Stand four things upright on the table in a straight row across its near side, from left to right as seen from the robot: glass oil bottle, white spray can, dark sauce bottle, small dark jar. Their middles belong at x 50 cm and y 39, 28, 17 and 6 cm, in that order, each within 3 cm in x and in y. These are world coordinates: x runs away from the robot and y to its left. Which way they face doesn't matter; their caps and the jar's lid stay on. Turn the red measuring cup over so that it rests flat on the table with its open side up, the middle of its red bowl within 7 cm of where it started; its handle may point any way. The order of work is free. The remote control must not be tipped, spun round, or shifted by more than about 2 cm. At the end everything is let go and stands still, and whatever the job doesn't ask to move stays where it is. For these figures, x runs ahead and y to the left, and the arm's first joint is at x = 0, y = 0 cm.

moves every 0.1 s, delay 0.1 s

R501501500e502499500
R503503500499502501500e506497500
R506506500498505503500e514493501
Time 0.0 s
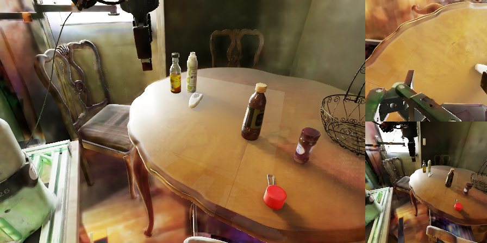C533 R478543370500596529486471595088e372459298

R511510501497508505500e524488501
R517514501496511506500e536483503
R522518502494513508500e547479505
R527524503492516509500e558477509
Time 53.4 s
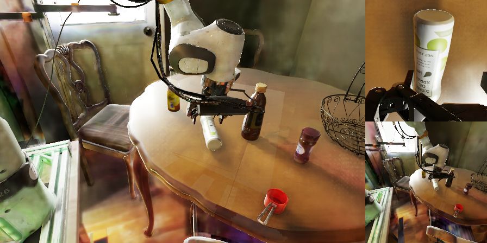C533 R520607401495597525400498491089e449464345

R515487525468502494500
R518489526467502494500
R520491527467501493500
R522492528467501492500
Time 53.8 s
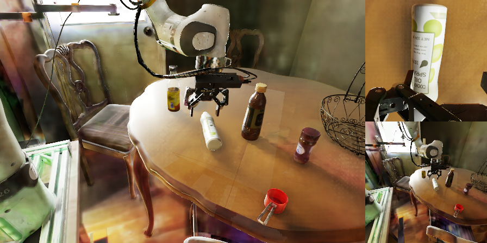C533 R518604407497600492401496489089e444467357

R523492528469500491500
R523492528471500491500
R523492525476500491500
R523492522480500491500
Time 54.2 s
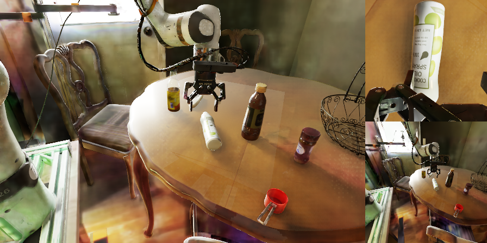C533 R518604413499593463401494488089e443477369

R522491517487501492500
R520490513493501492500
R519488510496501492500
R516487507498502492500
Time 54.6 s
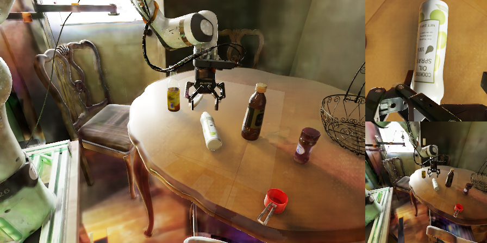C533 R519605416501588452401494487089e444485376

R514486507498502493500
R512487507499501493500
R509489507499501494500
R505494505499500496500
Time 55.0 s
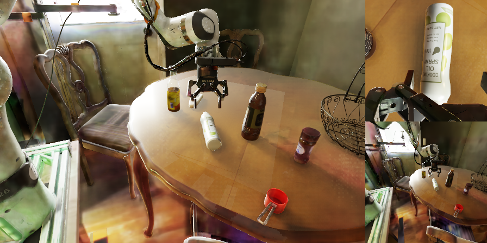C533 R522603416503587451401497488089e444486377

R502498502
hold
R501502498
R501501498
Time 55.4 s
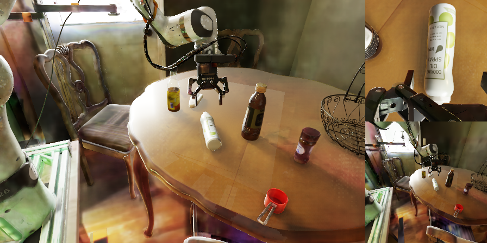C533 R523602418506586450401500488089e443486378

hold
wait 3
R500510494501503500500
R501521486501506500500
R501533479501507501500
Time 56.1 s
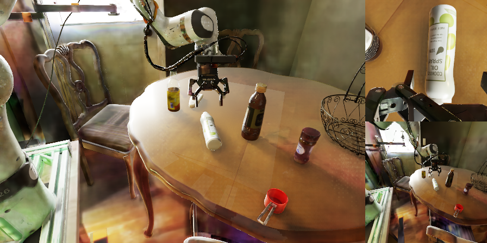C533 R523602417506586449401500489089e443487378

R501543474501507501500
R500538479502505501500
R498534483503504500500
R497529487504503500500
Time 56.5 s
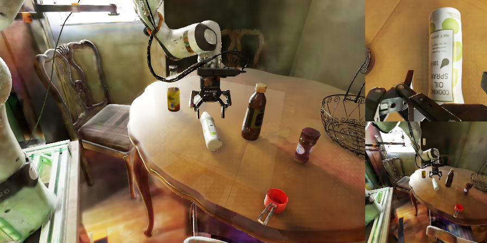C533 R525612410503585447400500494089e446490379

R495526489504502500500
R495525488504502501500
R495519491503502501500
R496513495503502501500
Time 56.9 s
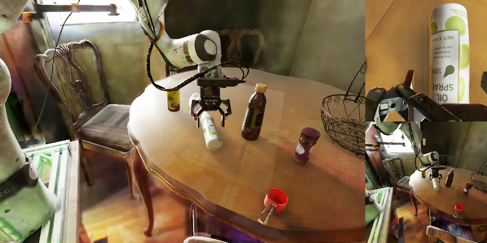C533 R525619406504585448400500494089e447492379

R496507498503502501460
R496505500504502501460
R496504500504502501460
R496504500504502500460
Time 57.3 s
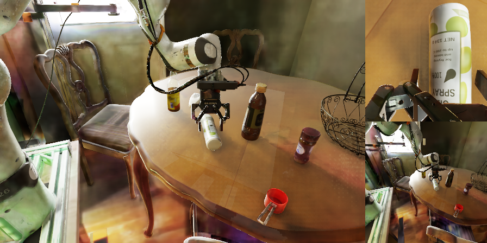C533 R525621405503585448400500494072e447493379

R497503499503502500460
R497501498502501501460
R497489498501501501460
R497478498501500501460
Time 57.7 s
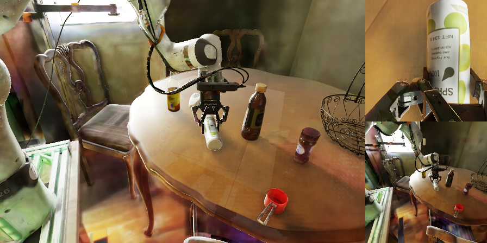C533 R525622406502586450400500496052e447492379

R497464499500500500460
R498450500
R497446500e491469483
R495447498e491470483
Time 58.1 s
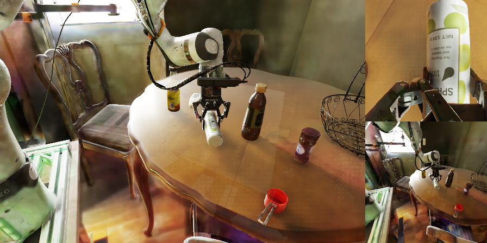C533 R525615406502587452400501498051e446489377

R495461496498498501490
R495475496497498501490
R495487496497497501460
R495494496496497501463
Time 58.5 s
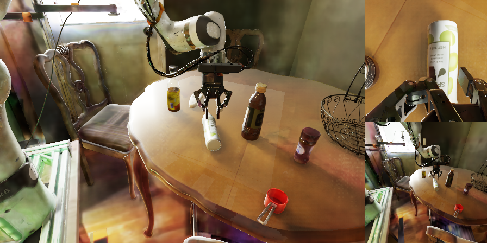C533 R525605406502588453400501499034e445483374

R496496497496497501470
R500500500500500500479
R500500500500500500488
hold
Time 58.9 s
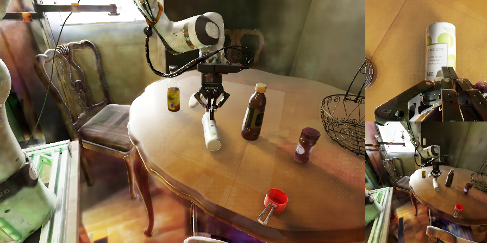C533 R524605406502587452400501497002e444482374

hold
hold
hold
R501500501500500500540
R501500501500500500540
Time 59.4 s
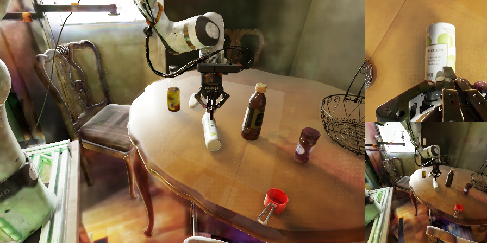C533 R524605405502587452400500498002e445482374

R502501501500500499540
R502501501500500499540
R502502501500500499540
R501502501500501499540
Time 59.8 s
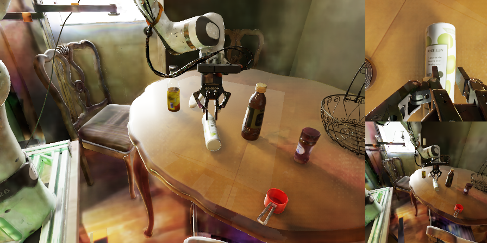C533 R524606405501587451400500497034e445482373

R502513501500501500540
R502523500499502500540
R503533499499503500533
R505540499498503499525
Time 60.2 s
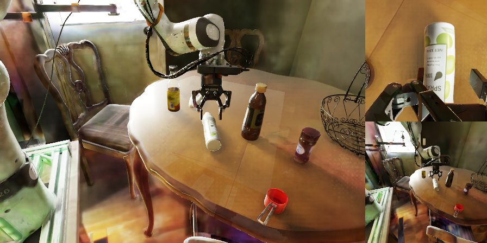C533 R524607405501587451400500498068e446483374

R506540498499502499516
R506536498499502499507
R506531498
R506526499
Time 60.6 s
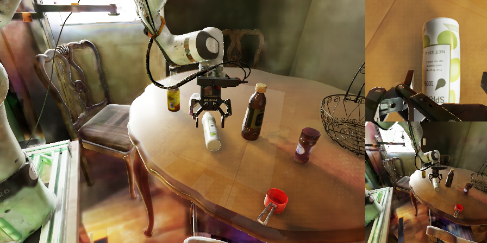C533 R524617402500586449400499499089e448487376

R506521500
R505515502
R505511504
R504509505
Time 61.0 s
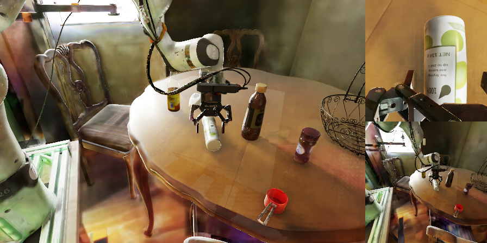C533 R524621400500586449400500499089e449490376

R504508506
R504508506
R504508506
R504508505
R504506503
R503504501
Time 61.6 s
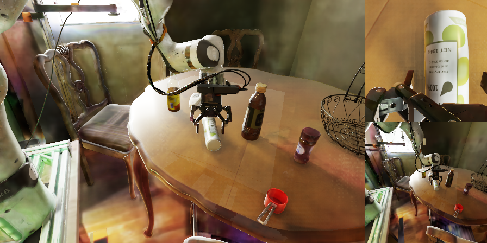C533 R524622402500587450400500500089e449491377

R502501500500500500460
R502499499500500500460
R501498499500500500460
R500498498500500500460
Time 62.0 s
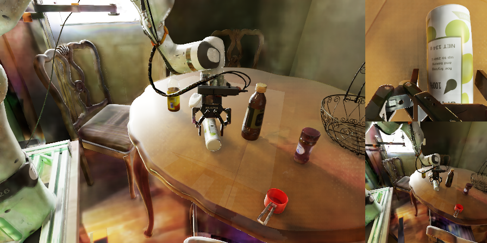C533 R525623402500587450400500501072e449492377

R499498498500500500460
R499499499500499500460
R499499499500499500460
R498499499500499500460
